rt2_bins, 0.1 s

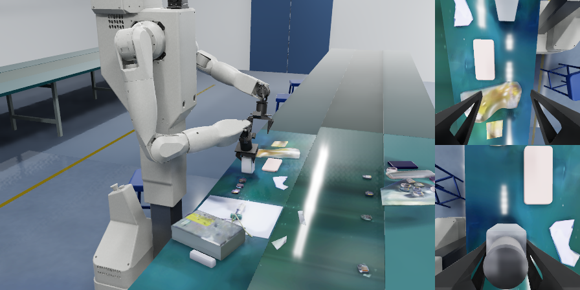R 357 208 81, 1 41 -91, 100 -1 0, 54. L 354 431 166, 0 -26 -97, -100 -1 0, 89. Base. Camera 863 -1684 875, -31 89 -34, 94 33 0

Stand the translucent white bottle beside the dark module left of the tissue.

0 128 128 127 129 128 128 217 128 128 128 128 129 128 0 128 128 128
